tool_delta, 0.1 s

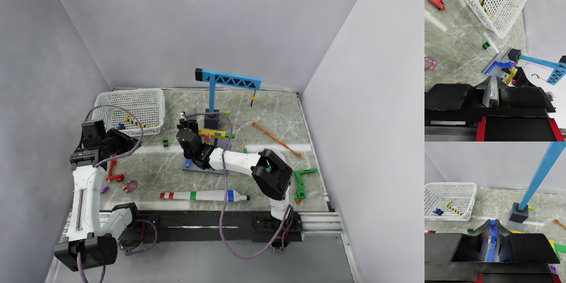R -88 742 525, -15 13 98, 99 2 15, 14. L -278 717 409, 18 70 69, 47 -68 56, 14. Camera 952, 2 86 50, 100 -2 0

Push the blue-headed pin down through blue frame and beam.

R484498504500498497486 L500500500500500500499
